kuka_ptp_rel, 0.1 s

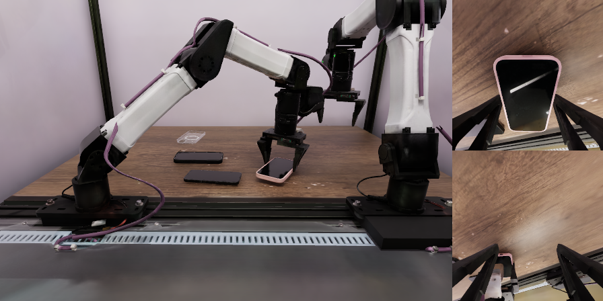R joints 3 106 88 -72 0 34, 341 -289 124, -1 0 -100, -53 -85 1, 88. L joints -61 142 123 -73 0 -32, 226 -105 27, 0 6 -100, -49 -87 -5, 75. Camera -477 36 303, 95 1 -32, 1 -100 0

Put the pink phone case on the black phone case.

R: GRIP(88.4)
L: PTP_REL {A1 1.01, A2 -2.15, A3 -3.56, A4 1.22, A5 -0.20, A6 4.07}
L: GRIP(62.4)
